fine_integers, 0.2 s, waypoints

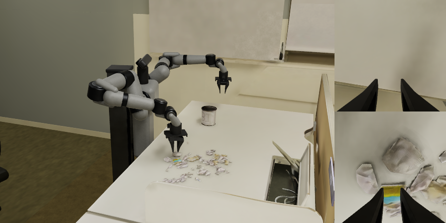R 238 -302 50, 0 0 -100, 95 31 0, 21. L 470 419 130, 0 -1 -100, -100 0 0, 28. Base. Camera 393 -1880 823, -11 93 -34, 99 12 0
23825,-30183,4982,-18439,-25385,42,2068,47039,41943,13037,22212,-22181,82,2829,0,0,0

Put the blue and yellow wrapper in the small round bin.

23651,-30190,4770,-18454,-25394,83,2024,47009,41941,13012,22274,-22112,132,2836,-15,-11,2
